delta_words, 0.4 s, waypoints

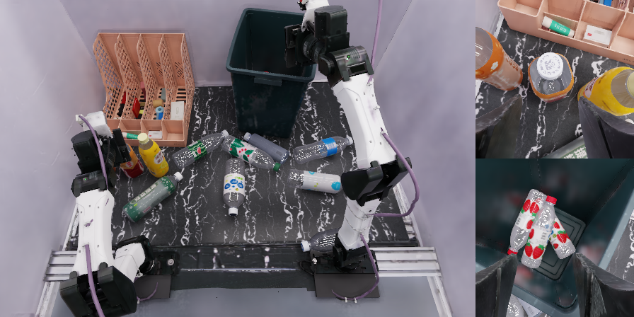R 155 546 668, -26 41 88, 96 -2 29, 53. L -391 738 470, -25 48 84, 96 1 28, 56. Camera 954, -1 86 51, 100 2 0

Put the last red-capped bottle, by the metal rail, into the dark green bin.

R down 4 away 2 tipnear 1 open 1 L right 0 open 1
